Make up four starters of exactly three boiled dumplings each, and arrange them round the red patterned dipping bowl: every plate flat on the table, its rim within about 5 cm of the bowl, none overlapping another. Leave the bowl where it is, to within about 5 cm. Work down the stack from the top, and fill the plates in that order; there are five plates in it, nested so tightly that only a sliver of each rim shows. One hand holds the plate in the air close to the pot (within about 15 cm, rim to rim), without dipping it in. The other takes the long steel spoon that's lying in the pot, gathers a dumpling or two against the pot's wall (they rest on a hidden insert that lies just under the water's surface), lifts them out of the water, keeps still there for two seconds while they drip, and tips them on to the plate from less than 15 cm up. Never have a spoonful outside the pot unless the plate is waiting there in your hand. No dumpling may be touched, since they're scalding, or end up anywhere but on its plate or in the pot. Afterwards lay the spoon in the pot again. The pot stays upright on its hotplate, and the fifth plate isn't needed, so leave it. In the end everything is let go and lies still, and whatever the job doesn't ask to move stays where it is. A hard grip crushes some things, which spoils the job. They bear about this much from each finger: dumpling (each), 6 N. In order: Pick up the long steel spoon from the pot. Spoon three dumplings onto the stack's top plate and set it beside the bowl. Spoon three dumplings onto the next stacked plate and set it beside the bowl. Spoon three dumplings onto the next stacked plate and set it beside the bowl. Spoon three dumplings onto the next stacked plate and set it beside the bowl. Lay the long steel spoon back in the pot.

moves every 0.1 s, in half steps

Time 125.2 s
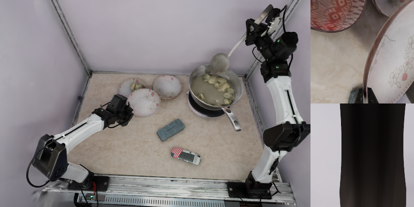C557 R602607423463476590591508540008 L469709368536580548551440562003

L497456440515536487498
L497460436513536487498
L495464436512536489498
L495468436510536490498
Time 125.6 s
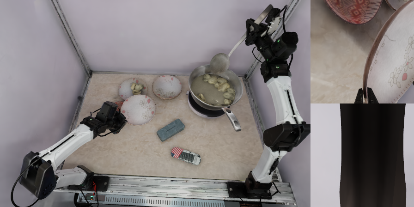C557 R602607423463476590591508540008 L461709356538580546556440558003

L493472432508536490498
L493474430508536490498
L493476430506538490498
L493480428506538490498
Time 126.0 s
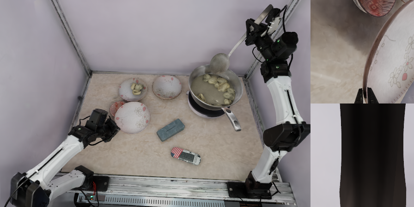C557 R602607423463476590591508540008 L453709345540581543560442555003

L493486428506538490498
L501488436504538490498
L510504446503536488498
L518518457503534488498
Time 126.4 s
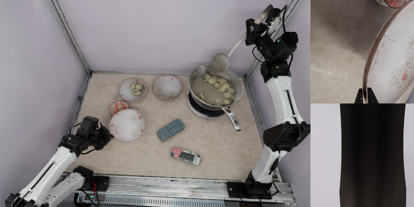C557 R602607423463476590591508540008 L446711336540582540565444551003

L527540473503532486498
L535550486505528484498
L542548502507526482498
L549534518515524479498
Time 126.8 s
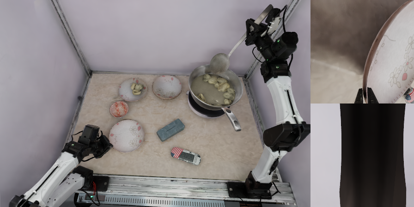C557 R602607423463476590591508540008 L443726329538587532568450554003

L553506530519522477498
L554494534521522475498
L553488532519522477498
L549494524515522477498
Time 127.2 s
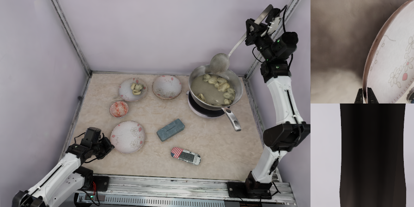C557 R602607423463476590591508540008 L444731330540585535568447552003

L547492518511522479498
L543492510507520482498
L538494502505520484498
L536498498501520486498
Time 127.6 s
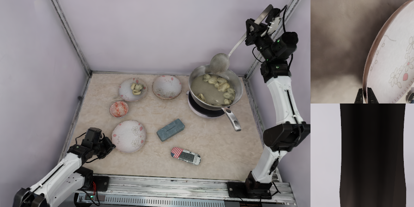C557 R602607423463476590591508540008 L445732331542583536567445550003

L534500494499520488498
L532502493497518488498
L530502491497518488498
L530500491497518488498
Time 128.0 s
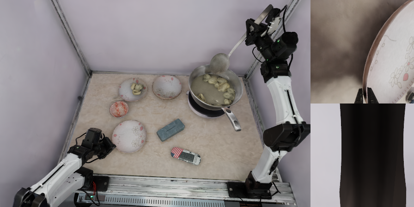C557 R602607423463476590591508540008 L445733331543583537567444549003

L530498491498518490498
L530500491498518490498
L530498491498518490498
L528498491498518490498
L528498491498518490498
L528498491498516490498
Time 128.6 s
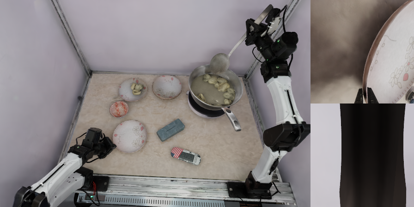C557 R602607423463476590591508540008 L446733332544582536567443548003

L524498491498514490498
L522498489498512492498
L520498489498512492498
L518498489498510492498
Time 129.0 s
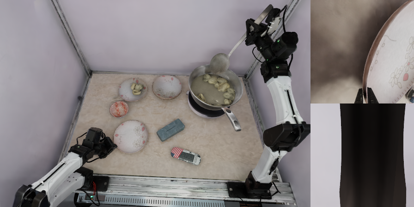C557 R602607423463476590591508540008 L447733331546582535568443546003

L514498491498508492498
L510498494498506494498
L508498496
L504498498
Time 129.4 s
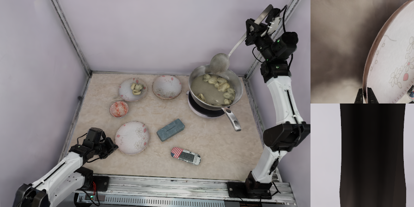C557 R602607423463476590591508540008 L449733330549581532568441544003

hold
hold
hold
hold
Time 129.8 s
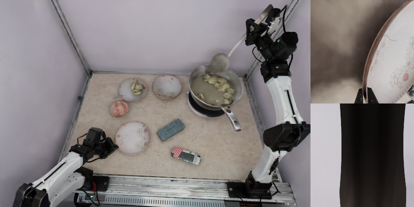C557 R602607423463476590591508540008 L449733330549581532568441544003

L498500500498498502522
L498500500498498502522
L496500500498498502519
L492500502500496504500
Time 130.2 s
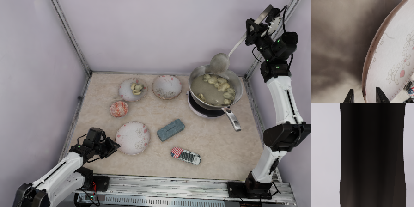C557 R602607423463476590591508540008 L450733330551580531567440544024

L492500502500496504500
L492502502500496504500
L492504502498496506500
L492502502500496506500
L496506504
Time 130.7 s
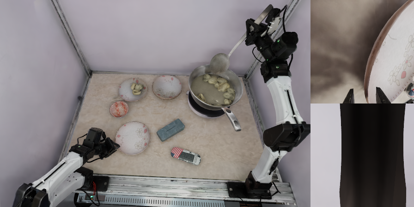C557 R602607423463476590591508540008 L449733330550581531567441545024

L502506508
L506512508
L509512512
L507508512
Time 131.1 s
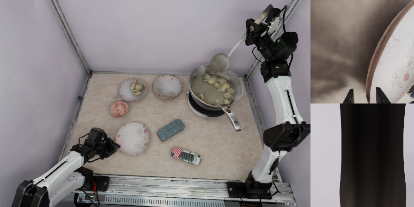C557 R602607423463476590591508540008 L450735330548582530568443546024

L504506510
L502504508
L502504506
L502504504
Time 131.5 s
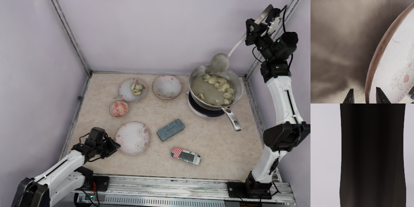C557 R602607423463476590591508540008 L450735331548582531568443546024

L502506502
L500506500
L500506498
L500504498
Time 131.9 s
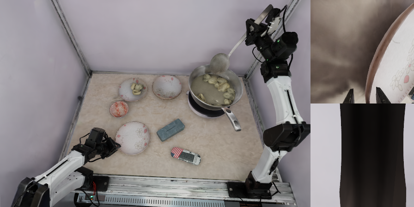C557 R602607423463476590591508540008 L450735331548582532568442545024

hold
hold
hold
hold
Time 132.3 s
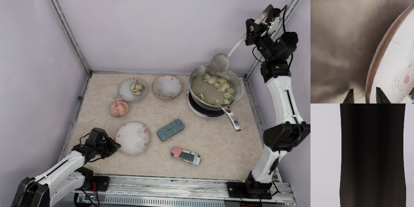C557 R602607423463476590591508540008 L450735331549581532568442545024

L500500500498500500476
L500500500498500500476
L500500500498500500488
L496502496
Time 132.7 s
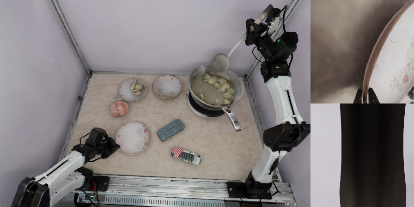C557 R602607423463476590591508540008 L451735331549581532567441544005

L496502496
L496502498
L496502496
L496502496
R504508500492498500493
R510518500486496503493 L498502496
R520540501472490505493 L498502496
R528556501462484510493 L498502496
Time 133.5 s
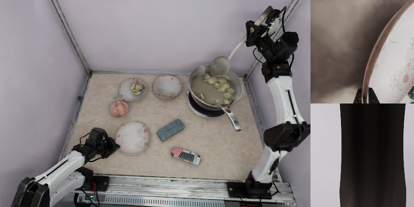C557 R604611424462482591591511540008 L451735331549581532568441544005

R526570497458482512493 L500494500500500500496
R518576495458480512493 L502488504504500498496
R496580490470482509493 L505468512506500496496
R479586489478484509493 L507448516510500496496
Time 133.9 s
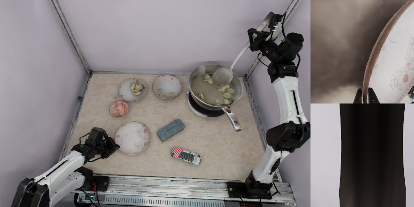C557 R609623424458496591588523541008 L450734331548582531568442545005

R471582483486490507493 L507420518510500496496
R467542475500492504493 L509396522512500493496
R470486467512494501493 L515402527516502489496
R465496474508494500493 L532392543521504487496
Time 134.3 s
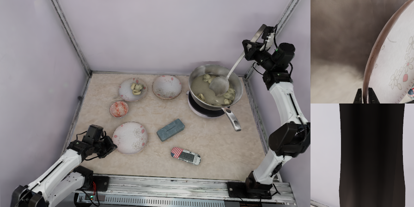C557 R608634423457500590587527541008 L448727329545585528570448549005

R463510482506494500493 L542388548521508485496
R465518482504496500493 L565392563521514485496
R467526483 L586396580523518483496
R472534491 L588414582523518483496
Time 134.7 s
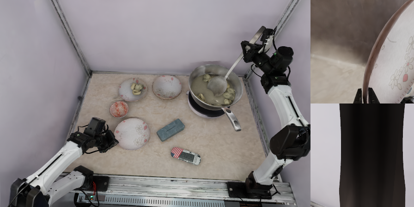C557 R605633420457495590587525543008 L453719332544587523573451547005

R484542495492502504493 L592422586523518481496
R494550496486508509493 L596418592527518479496
R502556496485512513493 L603414597529520479496
R496554500482508509493 L588420582531516477496
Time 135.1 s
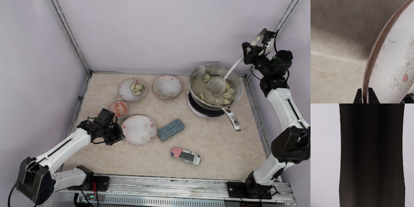C557 R607633418461492592588528539008 L461716339544588517577454544005

R498562500481508515493 L590418584533518474496
R502570502479508519493 L596420586531520475496
R508576498477510523493 L606416591529522477496
R500568500479504517493 L592422578529520475496
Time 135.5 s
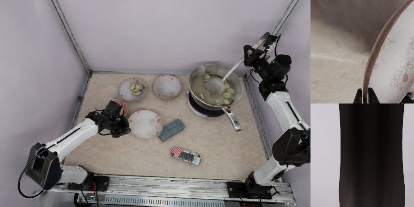C557 R609636417468491594587536533008 L469713347545588515579453540005

R496570506477500517493 L591420572527522475496
R490572508479496517493 L595422570525524475496
R490576508479496519493 L608418579523526475496
R476568511481490515493 L618416583523528473496
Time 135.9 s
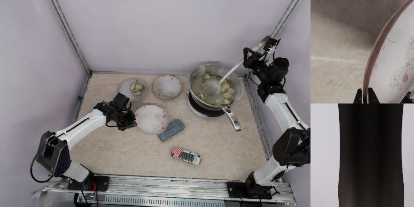C557 R610640417470492595584545530008 L477710355545589513581454535005

R460560512482486509493 L618412577521530473496
R451554514484482505493 L613414569519530473496
R439552517484478503493 L615416565519530473496
R431550519484474503493 L615418561517532473496
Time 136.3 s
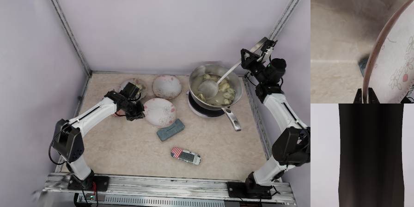C557 R608642418467493594581548532008 L488706365546588510584453528005

R433546519486476501493 L607420553515530473496
R451554526482476507493 L596424546515528471496
R473562531481478513493 L584428534513524473496
R504578538475482523493 L567432519513520473496
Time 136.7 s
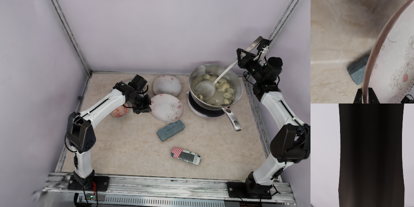C557 R604644420462493592578552536008 L496704371546588506586454522005

R528592543471484533493 L559436511515518473496
R526584535473486529493 L550438506515516471496
R527584531473486533493 L548438506515514471496
R523580529475486533493 L550438510517514469496
